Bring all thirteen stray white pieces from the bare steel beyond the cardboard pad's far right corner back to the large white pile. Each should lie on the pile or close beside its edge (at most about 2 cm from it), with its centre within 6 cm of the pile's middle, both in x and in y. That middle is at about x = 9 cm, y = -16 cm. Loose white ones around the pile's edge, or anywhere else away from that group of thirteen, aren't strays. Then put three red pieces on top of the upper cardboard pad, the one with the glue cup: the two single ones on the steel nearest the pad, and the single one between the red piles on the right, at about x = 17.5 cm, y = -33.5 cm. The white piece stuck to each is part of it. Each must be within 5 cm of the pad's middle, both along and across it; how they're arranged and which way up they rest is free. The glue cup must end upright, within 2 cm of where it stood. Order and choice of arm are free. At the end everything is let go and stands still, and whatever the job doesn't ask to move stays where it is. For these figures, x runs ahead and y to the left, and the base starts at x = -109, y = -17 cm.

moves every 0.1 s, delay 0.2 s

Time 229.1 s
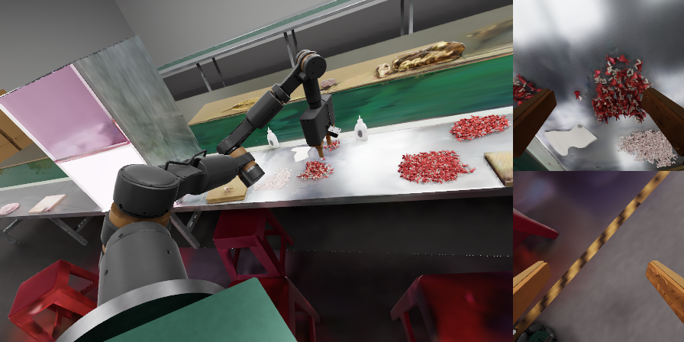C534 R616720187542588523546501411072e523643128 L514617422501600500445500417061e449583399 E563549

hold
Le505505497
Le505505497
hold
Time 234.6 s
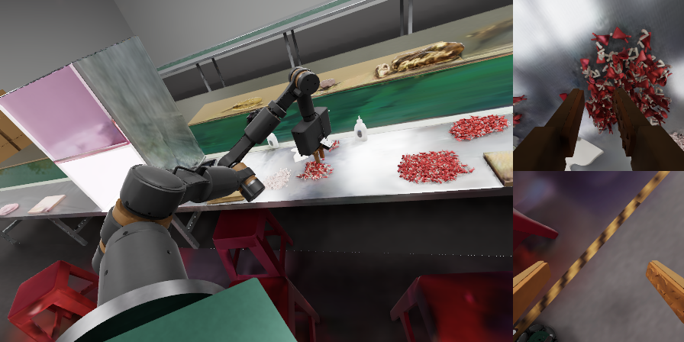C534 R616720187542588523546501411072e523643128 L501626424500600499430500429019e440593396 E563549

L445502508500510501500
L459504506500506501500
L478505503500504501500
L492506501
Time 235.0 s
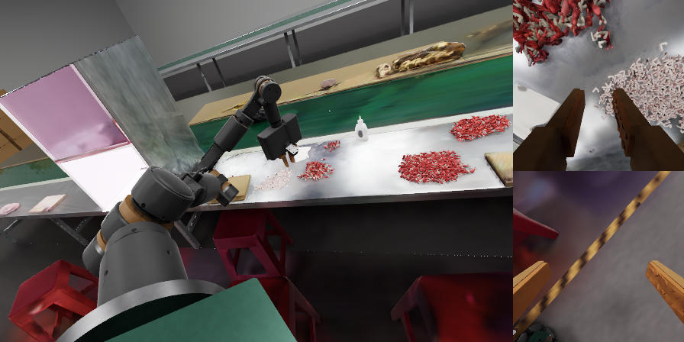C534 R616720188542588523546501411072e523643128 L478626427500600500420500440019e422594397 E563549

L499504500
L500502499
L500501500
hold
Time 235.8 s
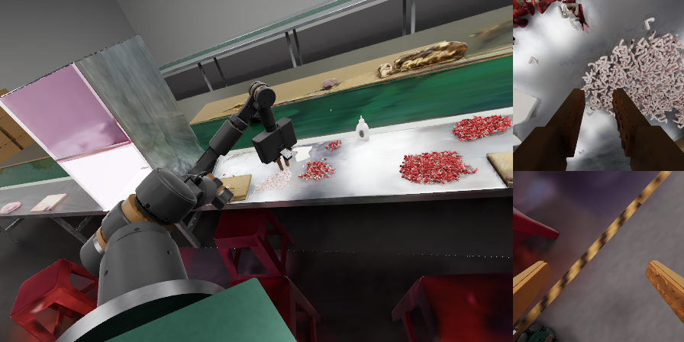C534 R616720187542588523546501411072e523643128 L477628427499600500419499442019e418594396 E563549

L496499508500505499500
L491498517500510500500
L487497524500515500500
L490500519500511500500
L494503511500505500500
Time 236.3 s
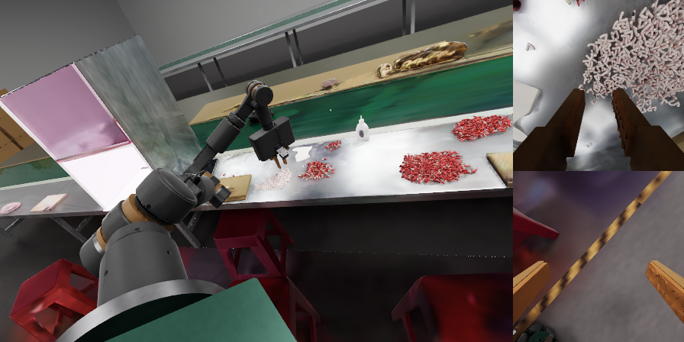C534 R616720187542588523546501411072e523643128 L474627434500600500410500456019e416592397 E563549

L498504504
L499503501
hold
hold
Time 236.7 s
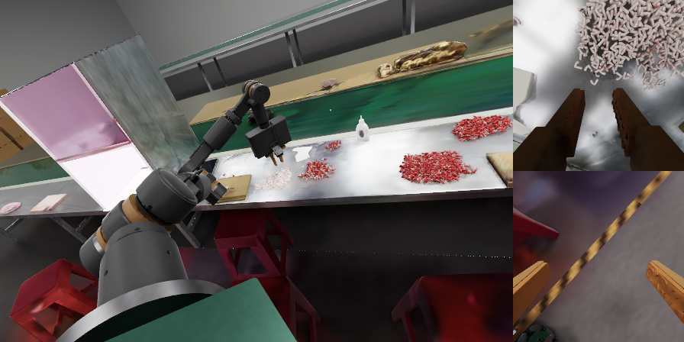C534 R616720187542588523546501411072e523643128 L472628437500600500409500460019e415590397 E563549

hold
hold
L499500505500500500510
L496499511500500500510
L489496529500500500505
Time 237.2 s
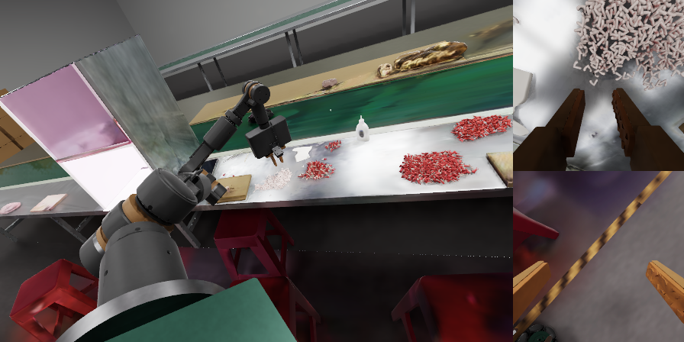C534 R616720187542588523546501411072e523643128 L472628437500600500409500460022e415589398 E563549

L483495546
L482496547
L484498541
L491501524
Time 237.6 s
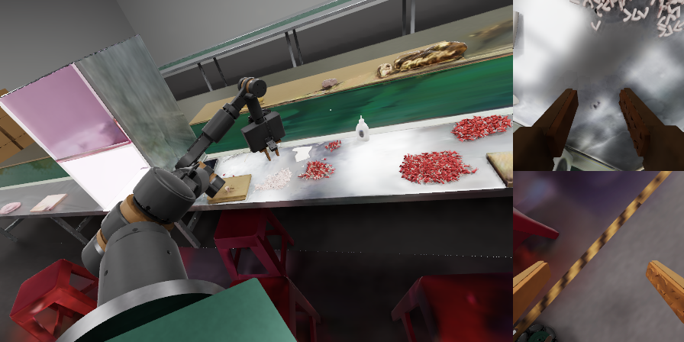C534 R616720187542588523546501411072e523643128 L466628453500600499408500460029e416583400 E563549

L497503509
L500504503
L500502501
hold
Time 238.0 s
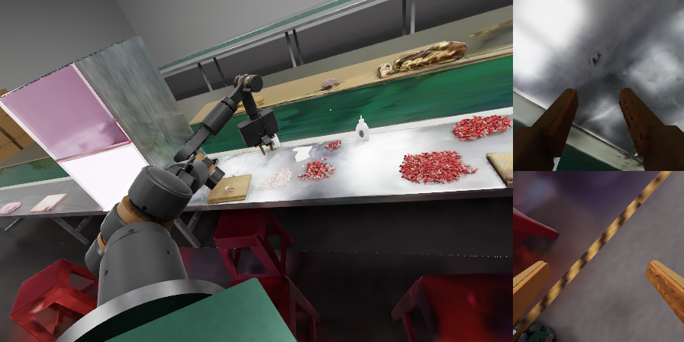C534 R616720187542588523546501411072e523643128 L463628460500600500409500460029e417579402 E563549

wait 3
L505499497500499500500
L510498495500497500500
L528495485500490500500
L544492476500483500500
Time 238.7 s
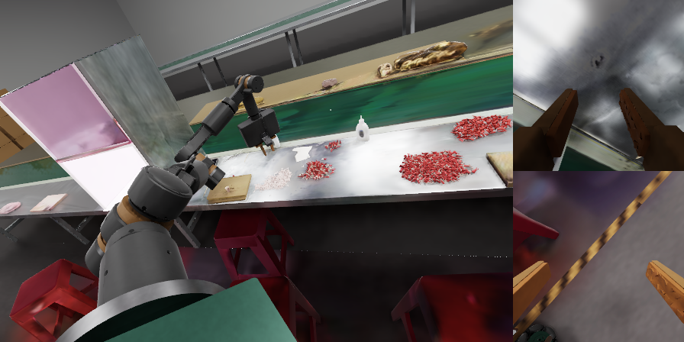C534 R616720187542588523546501411072e523643128 L465628459500600500409500458029e420580402 E563549

L556494471500480500500
L560497468500479500500
L563498466500479499500
L563499467500479499500
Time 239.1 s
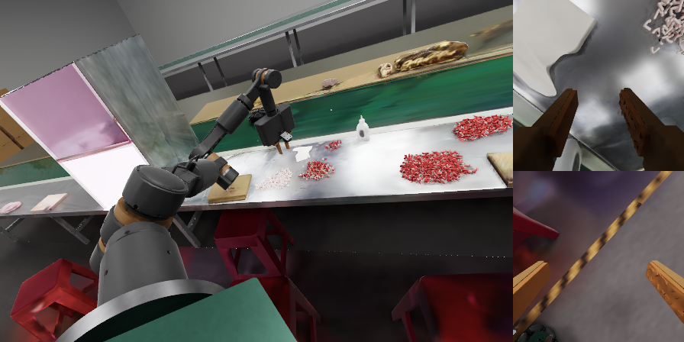C534 R616720187542588523546501411072e523643128 L486626447499600500427499432029e432584401 E563549

L556500470500481499500
L548500473500484499500
L530504484500490500500
L516507492500496500500
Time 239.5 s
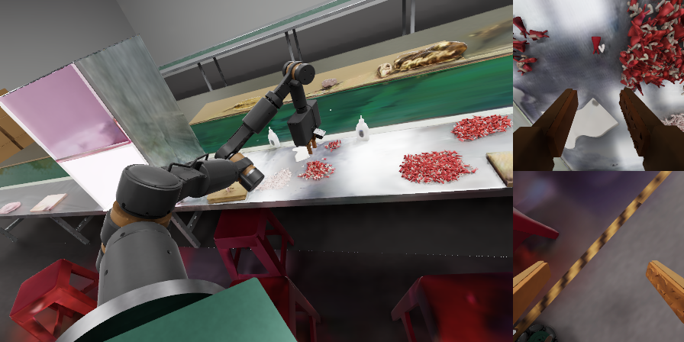C534 R616720187542588523546501411072e522643128 L509626435500600500450500414029e448587398 E563549

L506507497
L501505499
L500503499
hold
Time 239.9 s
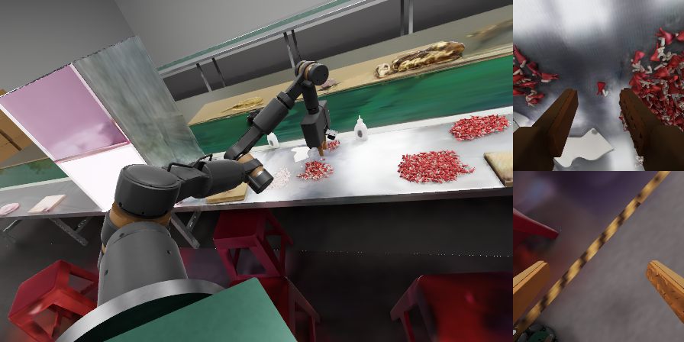C534 R616720187542588523546501411072e523643128 L512628433500600500453500412029e453589396 E563549

hold
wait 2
L499502500
L498504501
L498508501
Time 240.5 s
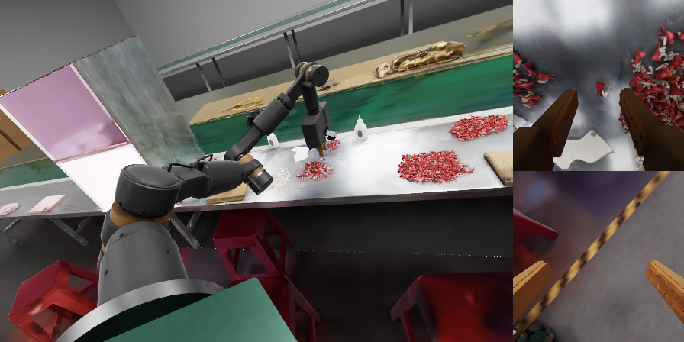C534 R616720187542588523546501411072e523643128 L512629433500600500453500412029e452589396 E563549

L497512500
L498514500
L499513500
L499509500
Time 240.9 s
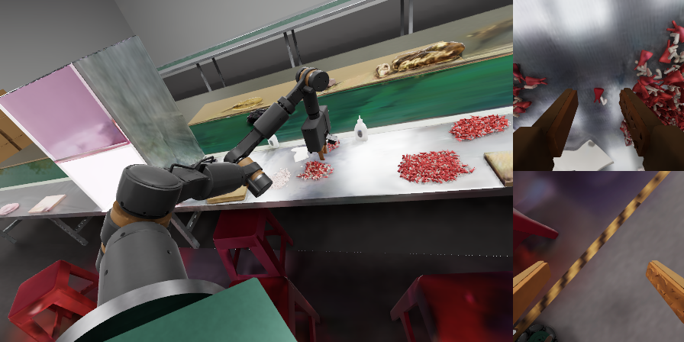C534 R616720187542588523546501411072e523643128 L512633433500600500453500412029e451591395 E563549

L499507500
L500504500
hold
L500501500500499500477
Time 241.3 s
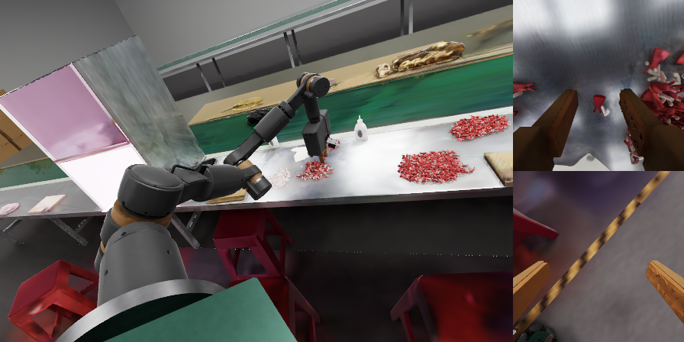C534 R616720187542588523546501411072e523643128 L511635433500600500453500412029e451593395 E563549

L500501500500499500477
L500501500500500500485
hold
hold
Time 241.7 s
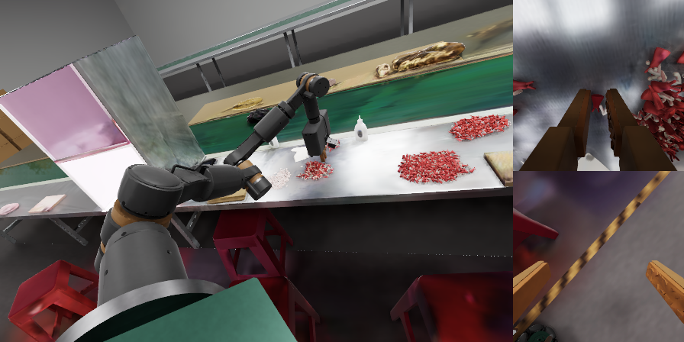C534 R616720187542588523546501411072e523643128 L511636433500600500454500411007e451593395 E563549

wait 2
L500497500
L500494500
L500483501
L500474501
L501477500
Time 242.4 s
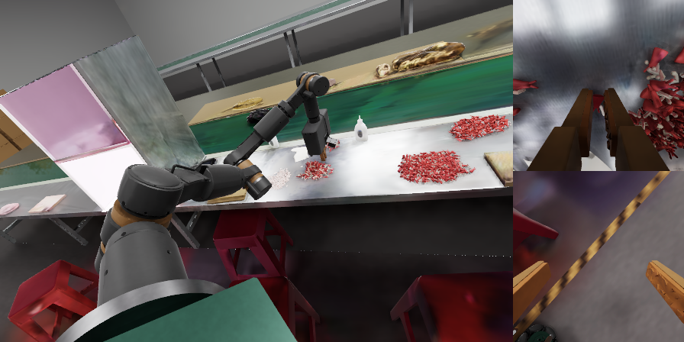C534 R616720187542588523546501411072e523643128 L511633433500600500454500411007e451591395 E563549

L501484500
L501492501
L501498501
hold
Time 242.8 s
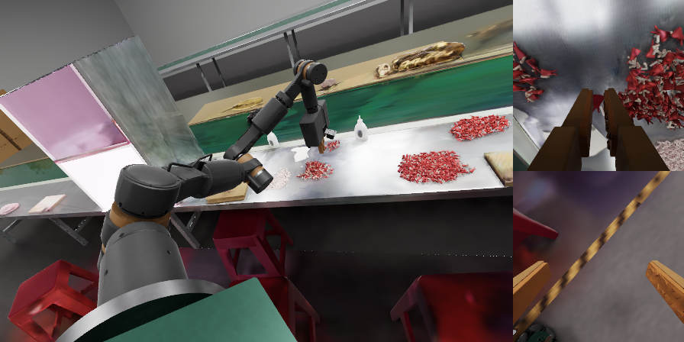C534 R616720187542588523546501411072e523643128 L512626433500600500453500412007e452588396 E563549

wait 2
L496500500500498500500
L492500500500497500500
L475501500500491500500
L460501500500484500500
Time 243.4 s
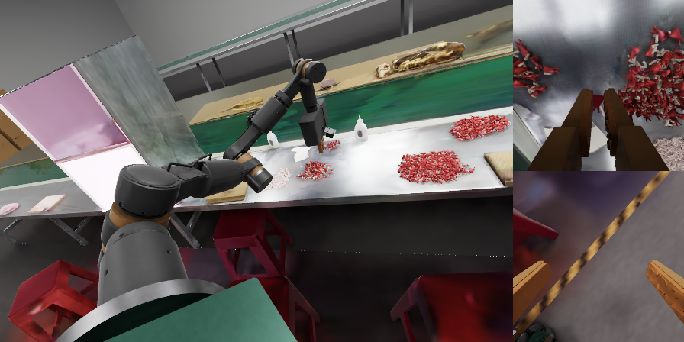C534 R616720187542588523546501411072e523643128 L510626433500600500455500411007e450590396 E563549

L446502501500479500500
L439502500500477500500
L436502500499477501500
L437502500499476501500
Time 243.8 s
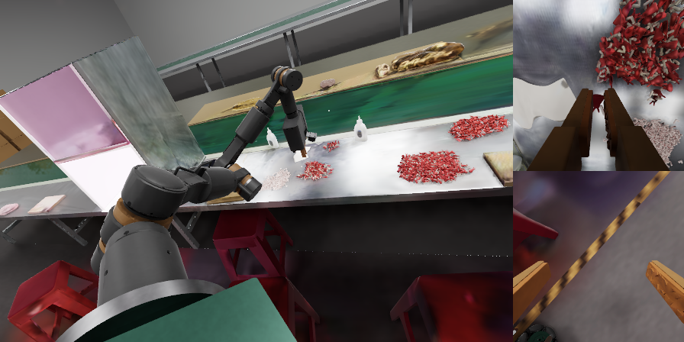C534 R616720187542588523546501411072e523643128 L489625433501600500484500401007e437596395 E563549

L437502500500476500500
L437502500500476500500
L437502500500476500500
L437502500500476500500
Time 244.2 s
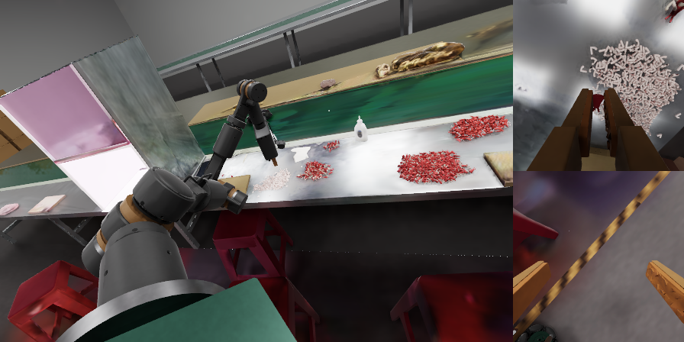C534 R616720187542588523546501411072e523643128 L463626433501600499519499402007e423604390 E563549

L440502500500477500500
L443502499500478500500
L458506499500484501500
L472510500500489501500
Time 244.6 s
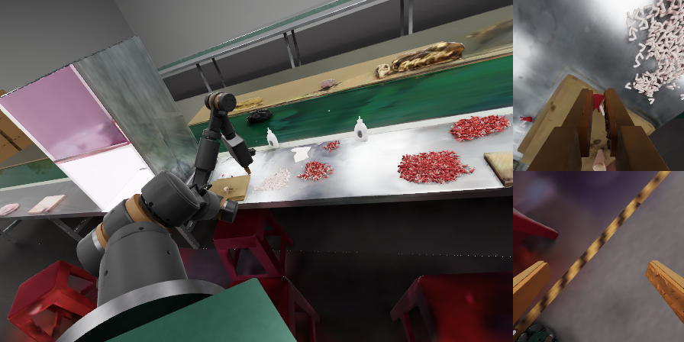C534 R616720187542588523546501411072e523643128 L437626433501600500551499414007e413609385 E563549

L486512500500494500500
L495513499
L499511499
L499508500
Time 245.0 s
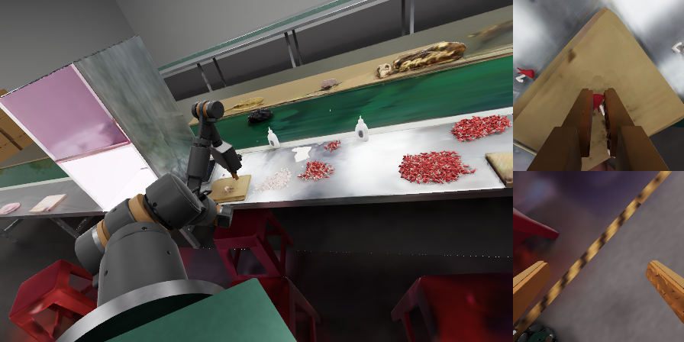C534 R616720187542588523546501411072e523643128 L429630433500600500560500420007e409611381 E563549

L500504500
hold
hold
hold
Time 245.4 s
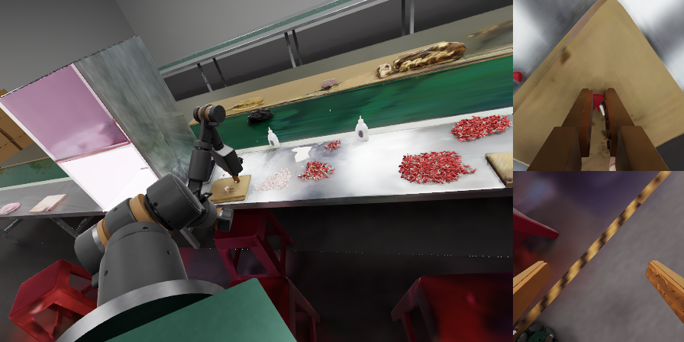C534 R616720187542588523546501411072e523643128 L429632433500600500560500420007e409613380 E563549

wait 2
L500500500500500500511
L500500500500500500511
L500501500500500500506
hold
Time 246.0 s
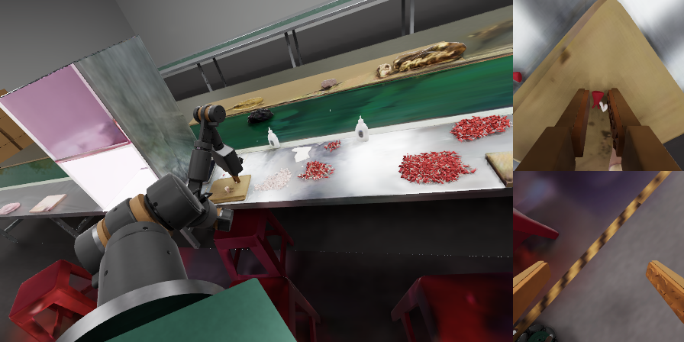C534 R616720187542588523546501411072e523643128 L429632433500600500560500420018e409613380 E563549

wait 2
L500497500
L500494500
L499489503500497500500
L498486506500493500500
L494489516500479500515
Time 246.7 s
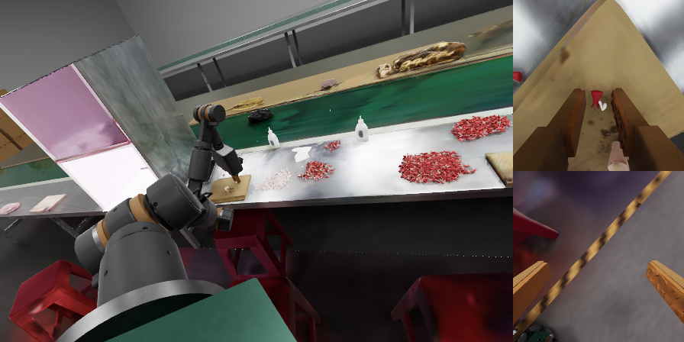C534 R616720187542588523546501411072e523643128 L429630433501600500561500421018e410612381 E563549

L490494525500467500515
L488497529500463500507
L488499530500461500500
L492501522500471499500
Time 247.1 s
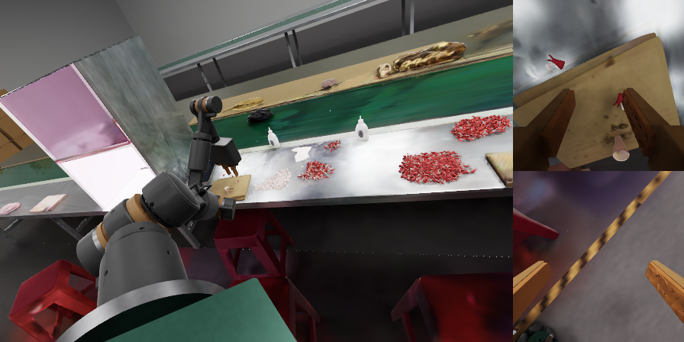C534 R616720187542588523546501411072e523643128 L425627442500600499589500454033e413607385 E563549

L495502515500483499500
L498504507500492500500
L500505502
L500503500
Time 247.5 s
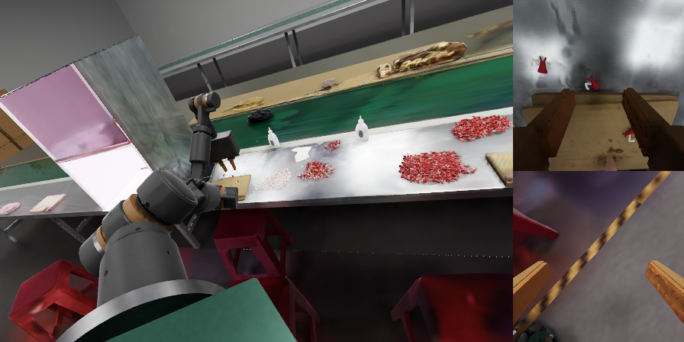C534 R616720187542588523546501411072e523643128 L422628449501600500599499483033e416604388 E563549

hold
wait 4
L499503500
L499504500
L498508499500502500500
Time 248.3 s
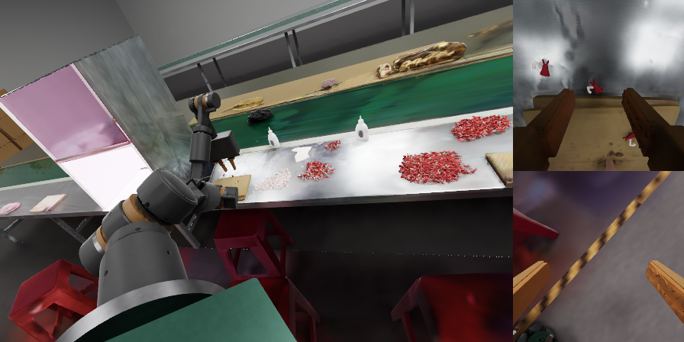C534 R616720187542588523546501411072e523643128 L422628449500600500599500483033e416605388 E563549

L498512499
L498514498
L499513498
L499510498
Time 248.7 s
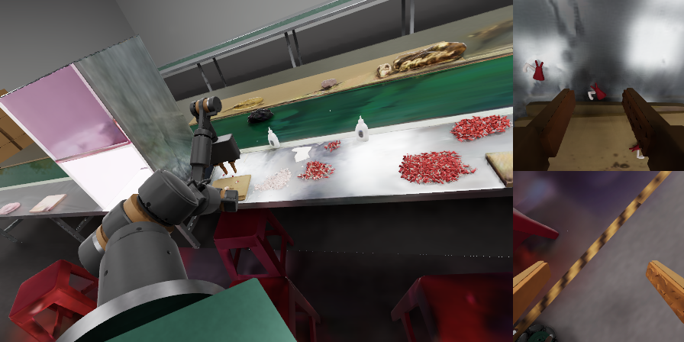C534 R616720187542588523546501411072e523643128 L422633449501600500598499482033e416606387 E563549

L500507498
L500504499
hold
L500500500500501500474
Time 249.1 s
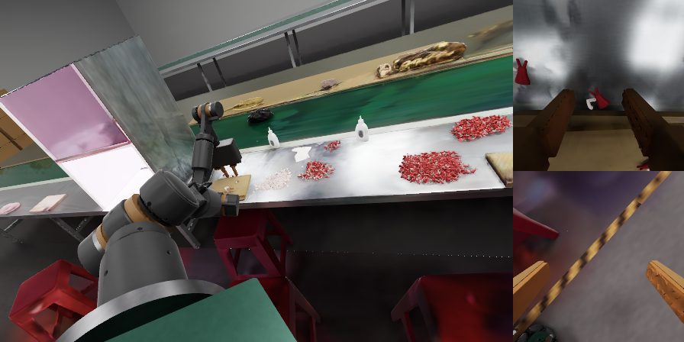C534 R616720187542588523546501411072e523643128 L422636448500600500598500482033e415608385 E563549

L500500500500501500474
L500500500500501500482
L500499499500500500494
L500499500500500500495
